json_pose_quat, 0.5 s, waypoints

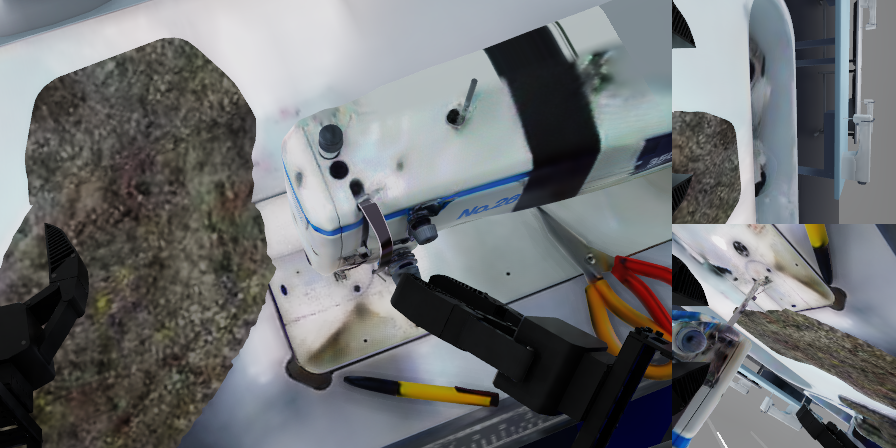R 294 -79 123, 79 48 -37, 1 60 80, 46. L 472 232 106, 95 -13 -29, -13 -99 1, 94. Camera 149 49 762, 33 -12 -94, -36 -93 0
{"right": {"position": [0.294, -0.079, 0.123], "rotation": [0.393, 0.203, 0.803, 0.399], "gripper": 0.046}, "left": {"position": [0.472, 0.232, 0.106], "rotation": [0.042, 0.801, -0.051, 0.595], "gripper": 0.094}}

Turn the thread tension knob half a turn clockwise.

{"right": {"position": [0.297, -0.077, 0.129], "rotation": [0.399, 0.179, 0.821, 0.366], "gripper": 0.016}}
